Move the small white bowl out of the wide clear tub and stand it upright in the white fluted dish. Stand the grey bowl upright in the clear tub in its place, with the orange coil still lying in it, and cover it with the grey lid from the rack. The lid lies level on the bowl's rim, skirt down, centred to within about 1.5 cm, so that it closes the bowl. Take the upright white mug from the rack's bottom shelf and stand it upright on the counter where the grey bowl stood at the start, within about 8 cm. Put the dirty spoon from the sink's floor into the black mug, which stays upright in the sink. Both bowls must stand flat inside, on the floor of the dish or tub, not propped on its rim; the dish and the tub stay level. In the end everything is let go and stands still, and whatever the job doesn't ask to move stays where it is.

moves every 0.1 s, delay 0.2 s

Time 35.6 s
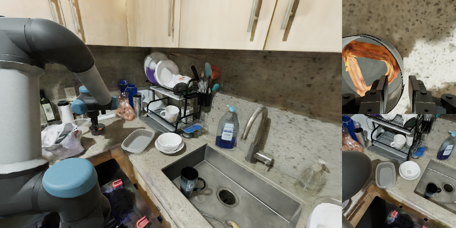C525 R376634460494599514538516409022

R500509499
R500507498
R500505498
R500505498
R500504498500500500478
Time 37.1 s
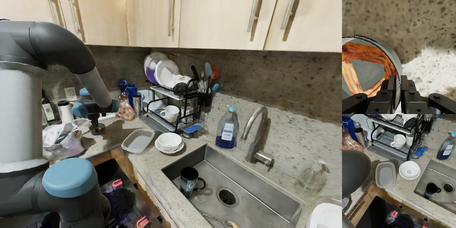C525 R376636460493599515538517409005

R501498498
R501493498
R500488498
R500486500
R500484501
R500484502
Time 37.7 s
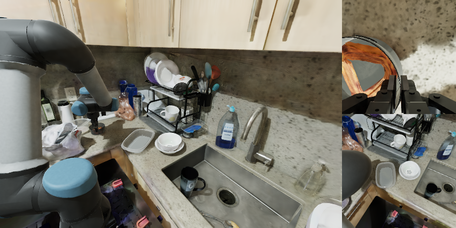C525 R376634459493599514538515409005

R500483502
R500483502
R500482502
R500482502
R500483502
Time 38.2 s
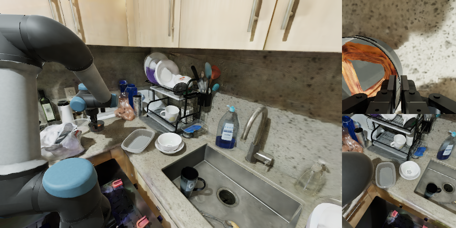C525 R376628459493599514538515409005

R500483502
R500488503
R500492503
R500496502
R500497502
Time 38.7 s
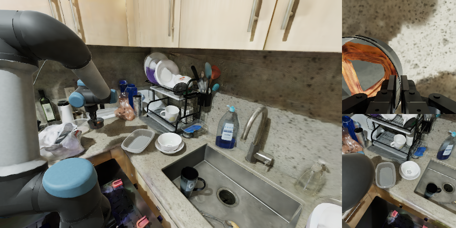C525 R376623459493599514538515409005

R500497502
R500498501
hold
hold
R511498500500502500495
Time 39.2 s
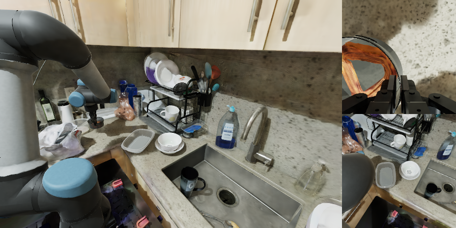C525 R376622460493599514538516409005

R539495497500508500495
R576492489500516500495
R607491477500523500495
R621491463500528500495
R621494450500530500495
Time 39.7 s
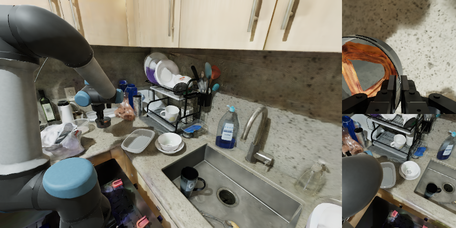C525 R399620457496599515523516404005

R609497441500530500495
R590500439500527500495
R565502447499522500495
R538503464499514500495
R516502483499507500495
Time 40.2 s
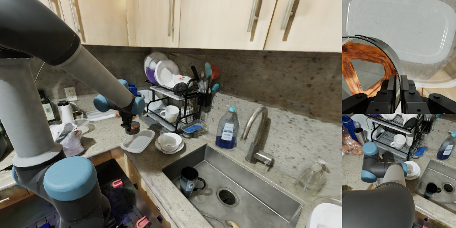C525 R446618432503599516480516403005

R503502495
hold
hold
hold
hold
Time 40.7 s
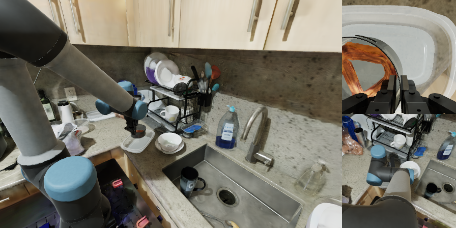C525 R450618428504599515474515405005

R500506498
R501512498
R501516498
R501516499
R500516499
R500516499
R500517499
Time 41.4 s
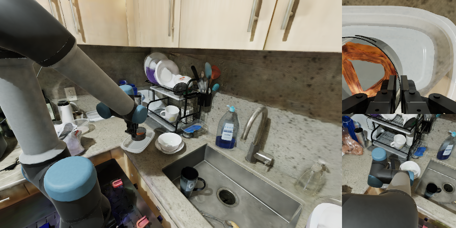C525 R450624428504599515474515405005

R500516499
R500516499
R500516499
R500515499
R500514499
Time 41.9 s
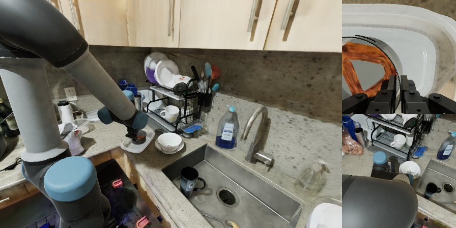C525 R450631428504599515474515405005

R500511499
R500509499
R500506499
R500504499
R500503499
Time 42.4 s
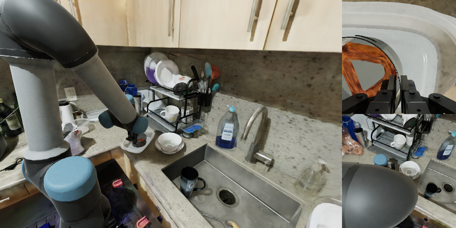C525 R450636428504599515474515405005

R499503499
R499502499500500500514
R499502499500500500512
R500502499500500500512
hold
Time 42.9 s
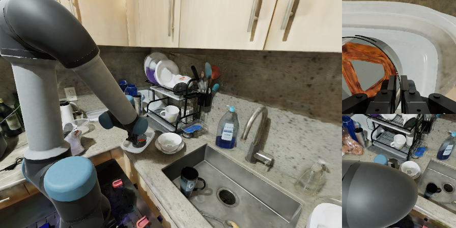C525 R450636428504599515474516405015

hold
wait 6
R500495499
R499490499
R499486498
R500485499
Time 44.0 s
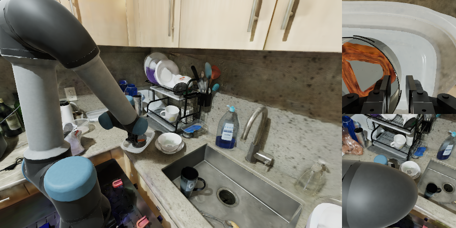C525 R450635427504599515474515405017

R500484499
R500484500
R500484499
R501485500
R501489500
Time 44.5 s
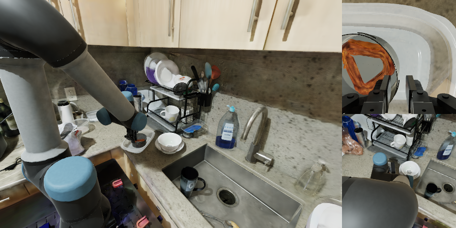C525 R449629426504599515474515405017

R501494502
R501497502
R501498502
R501498501
R500498501
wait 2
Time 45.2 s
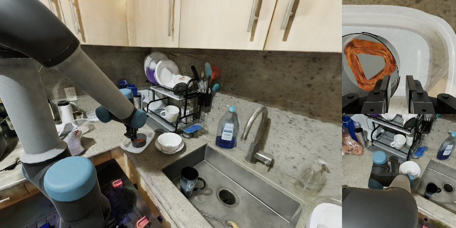C525 R450627426504599515474515405017

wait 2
R509492509502498497500
R531469530505493489500
R559434556510487477500
R580397573513484467500
R556424550509489476500
R556408547508490474500
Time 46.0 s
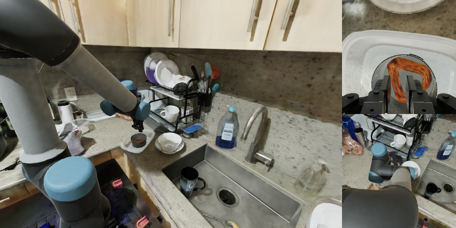C525 R467606443524593527492530405017

R559386545508491470500
R551400538507493474500
R540406525506496476500
R532413517505497479500
R531412516504497479500
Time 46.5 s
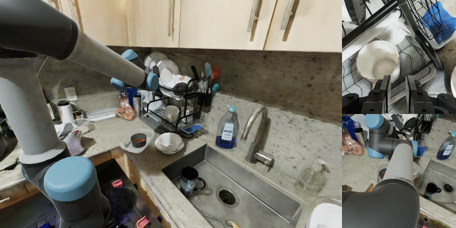C525 R489567460552575541516539409017

R513460505501499491500
R503491501
hold
hold
hold
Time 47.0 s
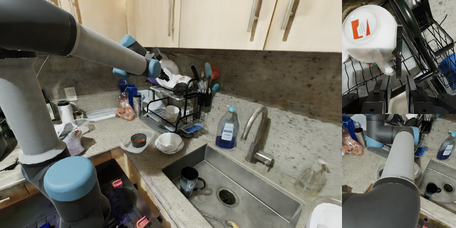C525 R497543465564562545526538411017

R504504502501500500507
R507507505501501500507
R510510506501501500507
R510511507
R511511506
R510511507500501500500
R511511506
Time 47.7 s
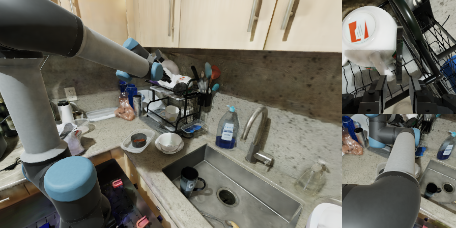C525 R501546467564562546525539412024

R511510507501501500500
R511510507
R510510507
R510511507
R511511507
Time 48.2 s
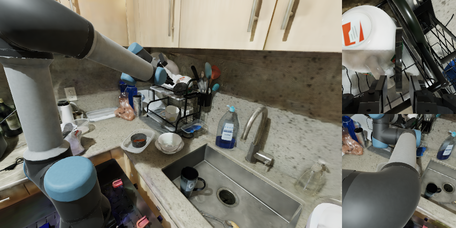C525 R505551470565561545524540412024

R510509507
R509508506
R507507504
R506506503
R504504502
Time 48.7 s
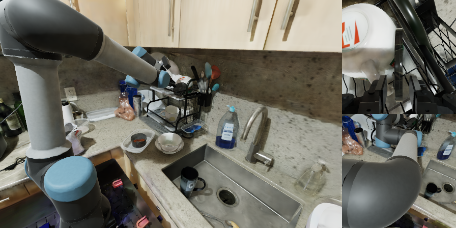C525 R509554473565561545524540412024

R503503502
R502502502
R502502502
R502502501500500501476
R501502500500500501476
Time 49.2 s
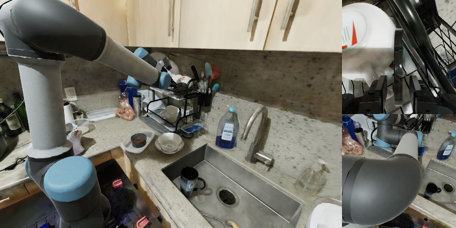C525 R510555473565561545524540412024

R501501500500500500477
R501500500500500500491
R500501500500500500491
R500501500500500500491
hold
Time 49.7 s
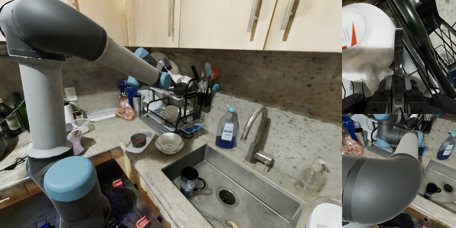C525 R511556474565561545524540412009

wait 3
R498497497
R496492495
R494488493
R494487493
R494487492
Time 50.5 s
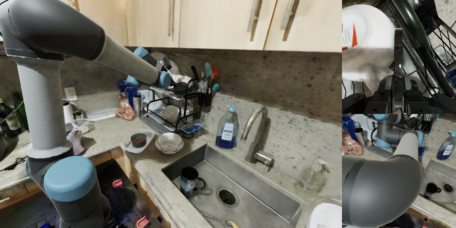C525 R510554472565561546524540412009

R495487492
R495487492
R495487492
R494487492
R494487492
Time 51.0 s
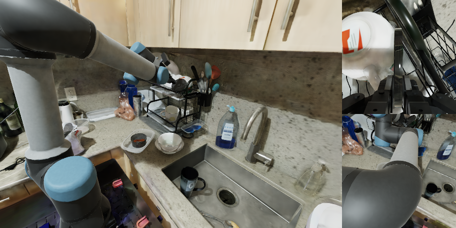C525 R507548469565561546524540412009

R494487492
R494487492
R494487492
R494487492
R496491495
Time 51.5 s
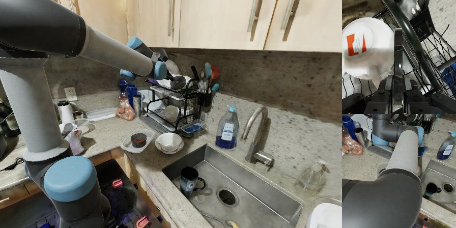C525 R505543466565561545524540412009

R498495497
R500498499
R500498499
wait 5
R485495487503503501491
R454488456508507503491
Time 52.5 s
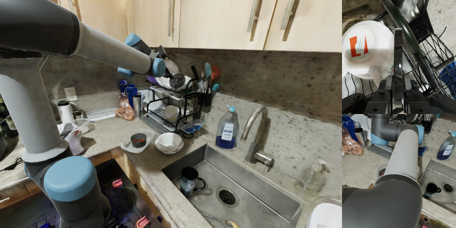C525 R504541465565561546524540412009

R429486427514510505491
R436491430513509504491
R466497462507505502491
R491500490
hold
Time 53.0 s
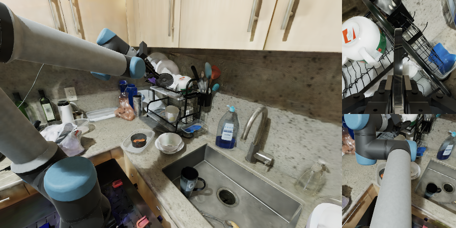C525 R482536442567557547512554417009

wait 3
R499504502
R498510506502501501491
R496520512504503502491
R494531517507504502491
R491542521508506503491
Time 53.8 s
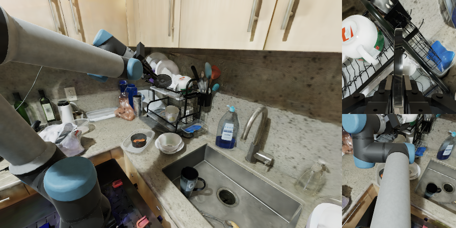C525 R482539444567557547510556418009

R487550522510506503491
R482557521511507504491
R476563516513508504491
R472566511514509505491
R469568505515509505491
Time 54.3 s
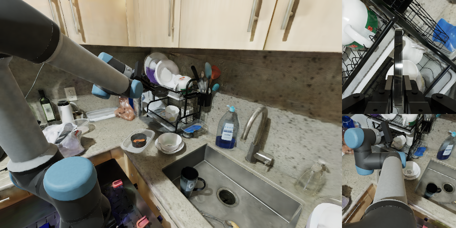C525 R475562453569553549499569427009

R466567498515508506491
R465565491515508506491
R465560484516507506491
R466555478516507506491
R468549473515506506491
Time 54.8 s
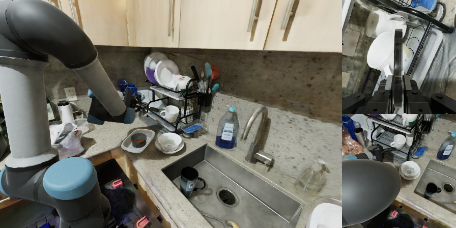C525 R460591452571547552484584448009

R471542471514506506491
R476534471513505505491
R480528472511505504491
R485521475509504503491
R489515481507503503491
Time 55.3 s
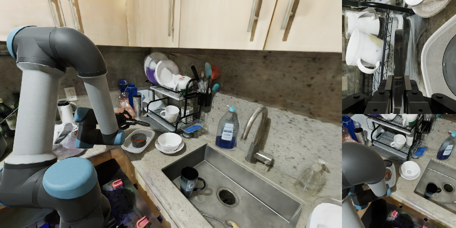C525 R448609439572541556472591469009

R493509488504501502491
R497504495
R499501498
hold
hold
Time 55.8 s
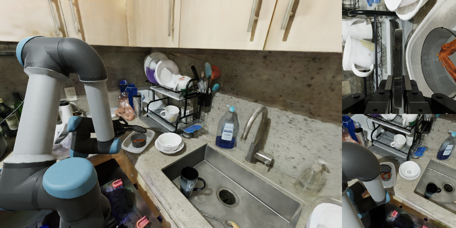C525 R445613434573539556469592476009

hold
R500506500
R500512500
R500516500
R500516501
R500515501
R500514501
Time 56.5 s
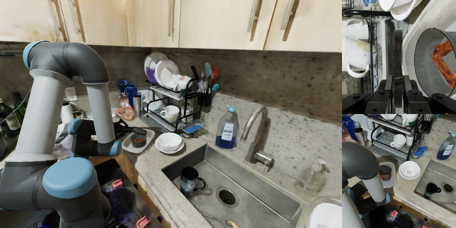C525 R445618434573539556469592475009

R500511500
R500509501
R500506501
R500504501
R500502500
